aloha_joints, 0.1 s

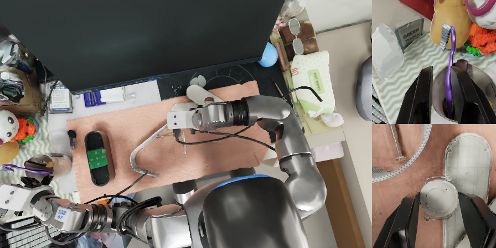R joints -79 -19 68 -1 72 75 -12, 230 37 34, 13 24 -96, 98 -17 9, 36. L joints -10 45 70 -17 -10 78 -7, 153 515 167, 49 75 -45, 80 -59 -10, 17. Camera 162 64 743, 8 -2 -100, -22 -98 0
[-0.166, 0.777, 1.224, -0.293, -0.178, 1.364, -0.121, 0.20, -1.371, -0.328, 1.188, -0.017, 1.263, 1.307, -0.205, 0.44]

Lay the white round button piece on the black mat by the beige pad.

[-0.166, 0.777, 1.224, -0.293, -0.178, 1.364, -0.121, 0.21, -1.317, -0.448, 1.146, -0.056, 1.258, 1.249, -0.143, 0.00]
